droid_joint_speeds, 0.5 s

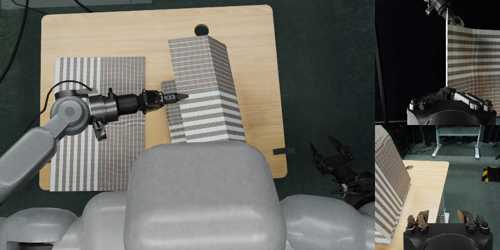R joints -11 -16 -103 115 64 37 10, 231 -405 206, 75 20 -63, 20 -98 -7, 61. L joints 51 -36 13 -111 56 -37 -6, 336 -32 372, 12 -98 -14, -2 14 -99, 2. Camera 38 -21 1502, 20 -1 -98, -5 -100 0

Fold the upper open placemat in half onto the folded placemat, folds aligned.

[0.00, 0.00, 0.00, 0.00, 0.00, 0.00, 0.00, 0.32, -0.15, 0.35, 0.13, -0.13, -0.17, 0.04, 0.16, 1.00]
